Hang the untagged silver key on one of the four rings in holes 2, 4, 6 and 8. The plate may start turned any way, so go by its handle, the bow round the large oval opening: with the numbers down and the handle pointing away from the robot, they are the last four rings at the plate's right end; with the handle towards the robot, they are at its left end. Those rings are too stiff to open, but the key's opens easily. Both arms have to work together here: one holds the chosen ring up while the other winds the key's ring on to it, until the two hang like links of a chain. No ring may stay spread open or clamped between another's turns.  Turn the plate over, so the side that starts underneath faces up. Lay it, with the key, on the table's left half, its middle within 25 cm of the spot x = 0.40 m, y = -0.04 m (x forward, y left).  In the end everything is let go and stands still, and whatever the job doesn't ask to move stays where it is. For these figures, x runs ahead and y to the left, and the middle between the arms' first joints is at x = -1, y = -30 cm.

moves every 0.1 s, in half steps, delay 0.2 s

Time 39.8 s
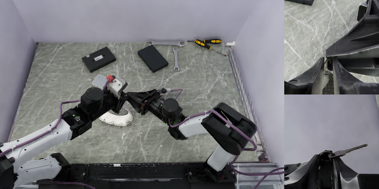C559 R487692362424501565480595475020 L486691361564528571574500433013

hold
L500500500500498500488
L500500500500498500488
L497500503500498500493
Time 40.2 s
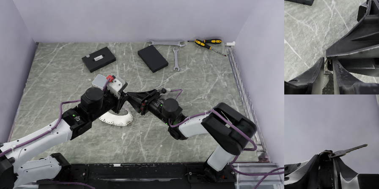C559 R487692362424501565480595475020 L487691361565528571574500433010

L497500503
hold
hold
hold
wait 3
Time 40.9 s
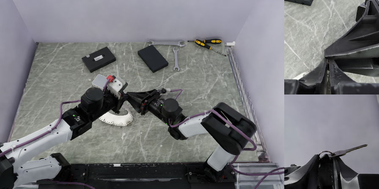C559 R487692362424501565479594474020 L487691360565528571574500433003

R500500500501500498517
R500500500501500498517
R499500502501500498514
R507500511501508498500
R506500513501508498500
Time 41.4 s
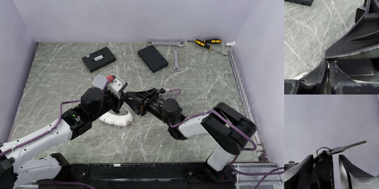C559 R486692361422501562480594474035 L487690361565528571574500433003

R506500513501508498500
R507500511501508498500
R512502508501508498500
R517502506498508499500
R528504499498506499500
R535504495498506499500
R542510493499506497500
